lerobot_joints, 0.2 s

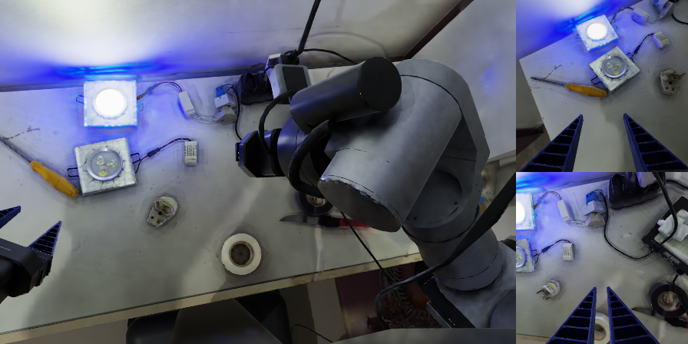R joints -13 -23 27 -139 -22 109 -39, 263 -108 112, 30 17 -94, -4 -98 -19, 16. L joints 38 42 -10 -144 26 44 94, 226 204 91, 59 -32 -74, -50 -87 -2, 55. Camera 135 6 623, 20 -20 -96, -17 -97 17
{"right_j1.pos": -12.8, "right_j2.pos": -23.0, "right_j3.pos": 27.3, "right_j4.pos": -139.2, "right_j5.pos": -22.2, "right_j6.pos": 109.3, "right_j7.pos": -39.5, "right_grip.pos": 15, "left_j1.pos": 38.3, "left_j2.pos": 42.3, "left_j3.pos": -9.7, "left_j4.pos": -144.0, "left_j5.pos": 26.2, "left_j6.pos": 44.0, "left_j7.pos": 93.7, "left_grip.pos": 53}

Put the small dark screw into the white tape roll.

{"right_j1.pos": -36.3, "right_j2.pos": -33.0, "right_j3.pos": 43.1, "right_j4.pos": -128.3, "right_j5.pos": -40.8, "right_j6.pos": 109.2, "right_j7.pos": -7.6, "right_grip.pos": 15, "left_j1.pos": 35.4, "left_j2.pos": 48.0, "left_j3.pos": -9.2, "left_j4.pos": -143.8, "left_j5.pos": 31.5, "left_j6.pos": 45.0, "left_j7.pos": 94.9, "left_grip.pos": 53}
